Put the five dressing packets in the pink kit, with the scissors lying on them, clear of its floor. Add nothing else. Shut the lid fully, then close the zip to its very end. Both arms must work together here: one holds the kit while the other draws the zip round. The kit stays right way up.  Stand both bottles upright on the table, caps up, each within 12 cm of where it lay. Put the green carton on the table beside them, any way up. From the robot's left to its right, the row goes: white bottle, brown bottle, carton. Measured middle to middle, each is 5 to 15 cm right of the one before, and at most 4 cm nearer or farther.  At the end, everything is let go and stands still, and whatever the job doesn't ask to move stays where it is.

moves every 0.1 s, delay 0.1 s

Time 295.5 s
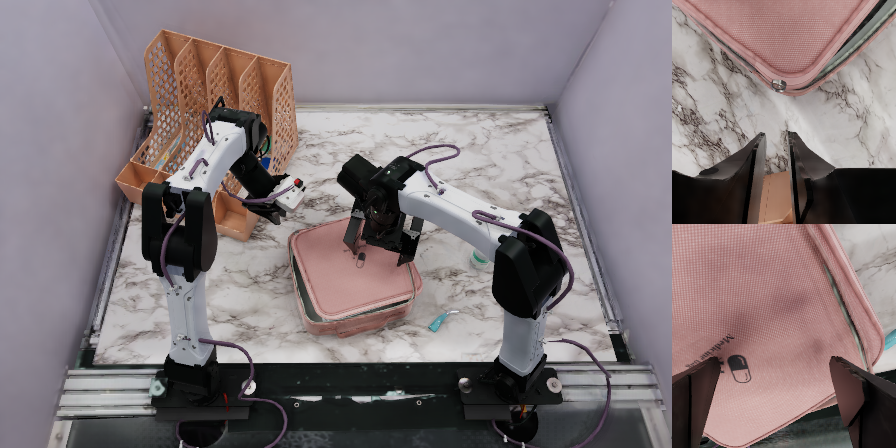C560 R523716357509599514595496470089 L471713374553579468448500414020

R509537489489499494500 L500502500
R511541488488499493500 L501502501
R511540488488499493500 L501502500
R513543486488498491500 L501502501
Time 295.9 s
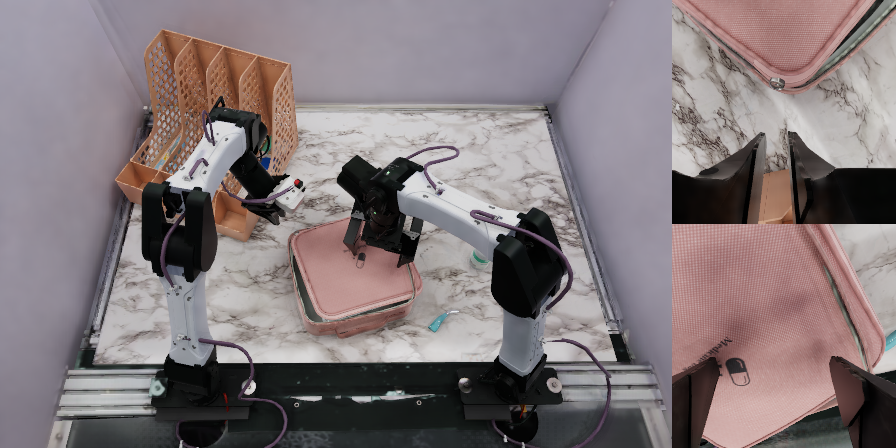C560 R523716357508599514595496470089 L471713374552579468448500414020

R514545485487498490500 L501502500
R516547484487498489500 L501502500
R517548484486498489500
R518550483486498488500
R519552482485498487500
R519552482485498487500
R519552482485498487500
R519552482485498487500
R519552482485498487500
R519551482485498488500
R518551482485498488500
R518551482485498488500
R519551482486498487500
R519551482486498487500
R519551482486498487500
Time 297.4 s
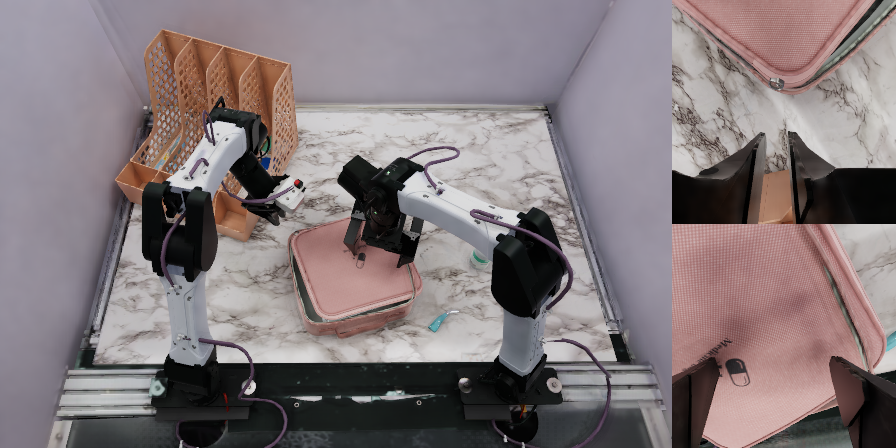C560 R523716357508599513595496470089 L471714374552579468448499414020

R519551482485498487500
R519551482485498487500
R519551482486498487500 L506506498501504500500
R518551482486498487500 L510510495500507500500
R518551482486498487500 L513514494500509500500
R519551482486498487500 L511510496501508500500
R519551482486498487500 L509509496502506500500
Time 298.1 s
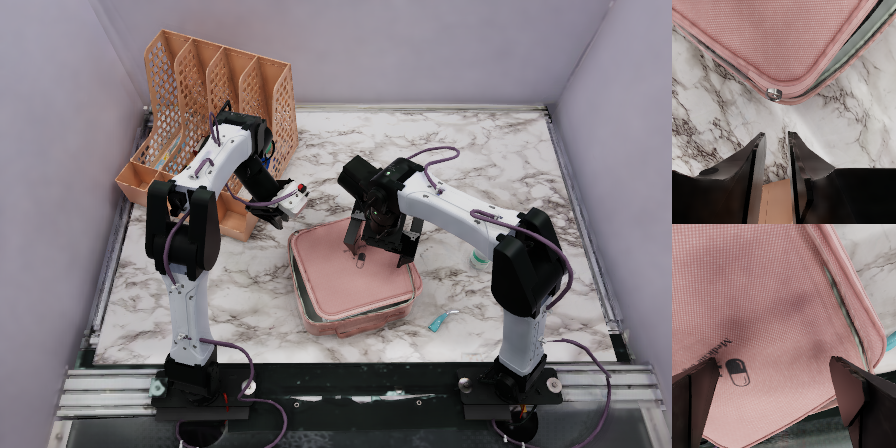C560 R523716357508599513595496470089 L474717372551578463444497417020

R519551482486498487500 L506507497502503500500
R519551482485498487500 L505507497503502500500
R519551482485498487500 L505503499503502500500
R519551482485498487500 L506502500504501500500
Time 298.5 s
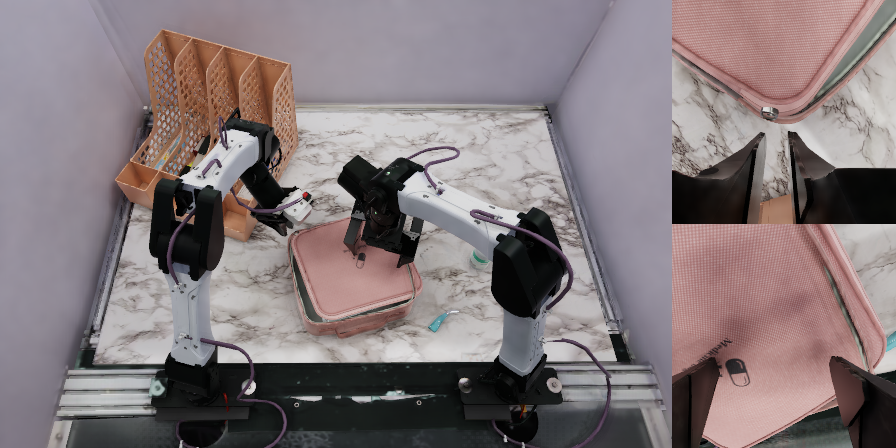C560 R523716357508599513595496470089 L475721370550578461442496418020

R518551482486498487500 L506499501504501500500
R518551483486498487500 L505500499503500500500
R518551483486498487500 L504497500
R518551482486498487500 L504496500503500500500
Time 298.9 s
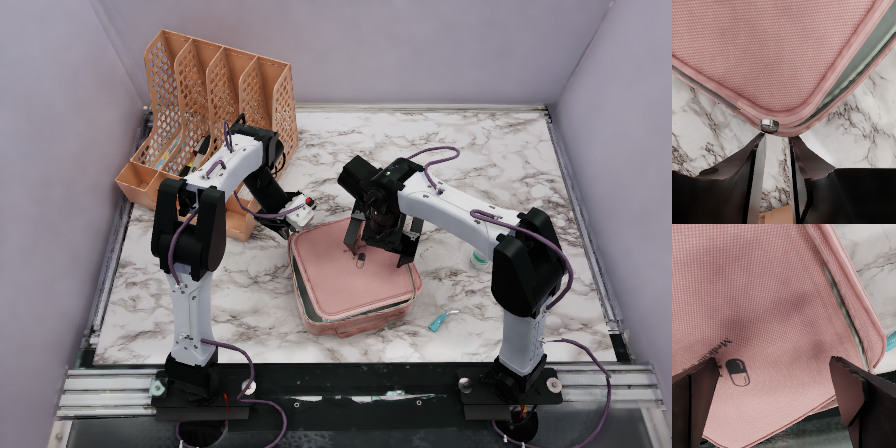C560 R523716357508599513595496470089 L476723370549578461441497419020

R518551483486498487500 L503493501503500500500
R518551483486498487500 L503492501
R518551483486498487500 L502492501503499500491
R518551482486498487500 L501492501503499500491
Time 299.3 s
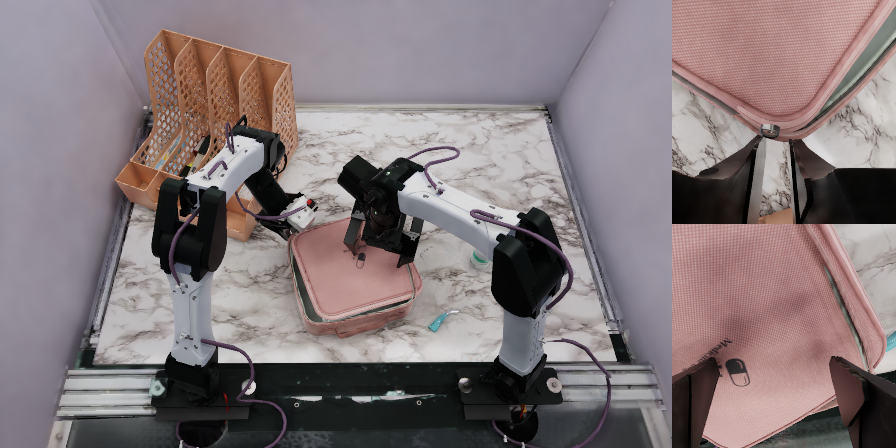C560 R523716357508599513595496470089 L477724370549578461441497419020

R518551482486498487500 L501492501503499500487
R518551482486498487500 L501491501502500500490
R519551483486498487500 L501491500502500500491
R519551483486498487500 L501491500502500500495
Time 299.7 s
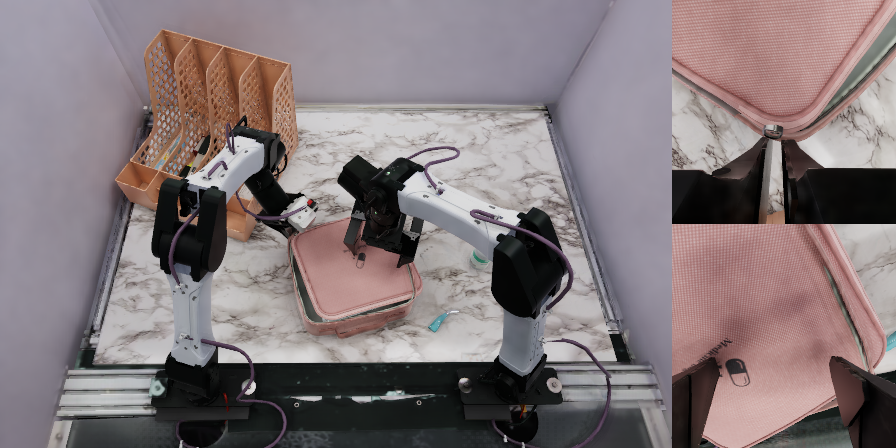C560 R523716357508599513595497470089 L477724370549578462442497419011

R519551482486498487500 L501491500502500499495
R519552482485498487500 L501491500502500499495
R519552482485498487500 L501492500
R519552482485498487500 L501492500
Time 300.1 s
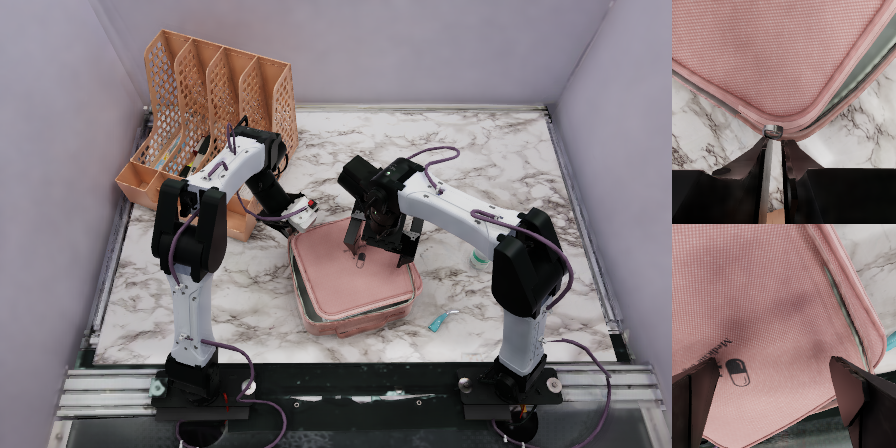C560 R523716357508599514595497470088 L477724370548579463442497419011

R519552482485498487500 L501492500
R519552482486498487500 L501492500
R519552482486498487500 L502493500
R519552482486498487500 L502493500
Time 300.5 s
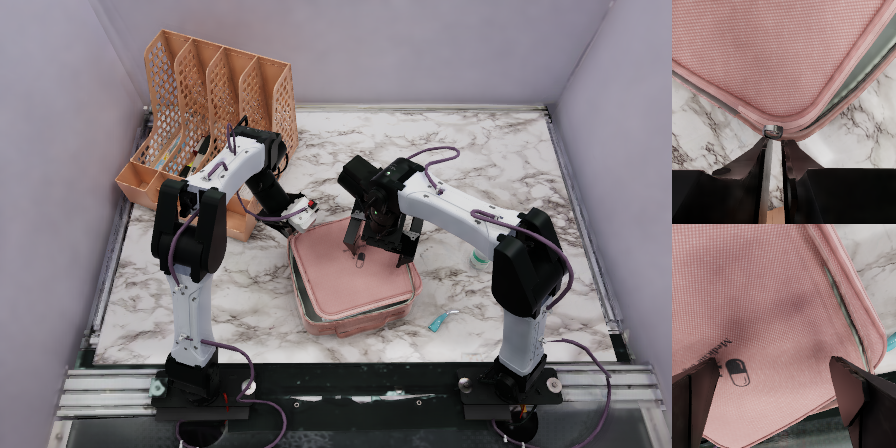C560 R523716357507599514595497470088 L476724370547580463441497419011

R520552482485498486500 L502493499
R520552482485498486500 L500491498501499497490
R520552482485498486500 L498489497502499497490
R520552483486498486500 L497488494503496496490
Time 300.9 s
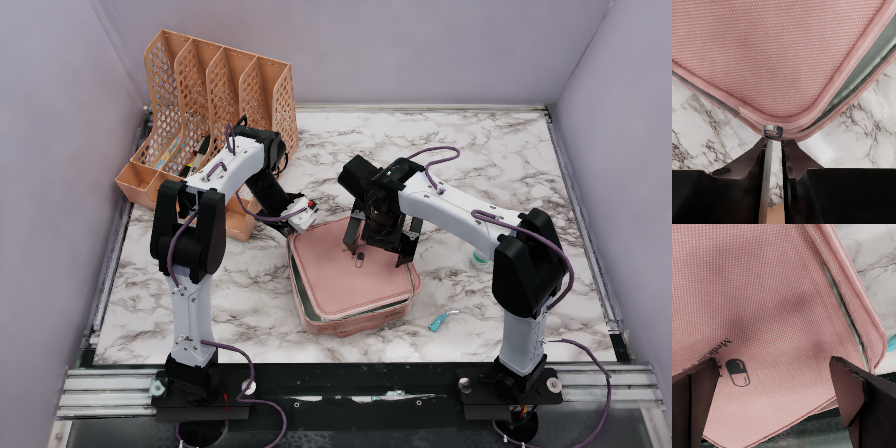C560 R522716357506599514596498471088 L476722370547581464441498419011

R520552483486499486500 L497489492503493496490
R521552484487499485500 L499492492503486496490
R523553486487499484500 L501494495502481495490
R523553486488499484500 L504498498502478495490
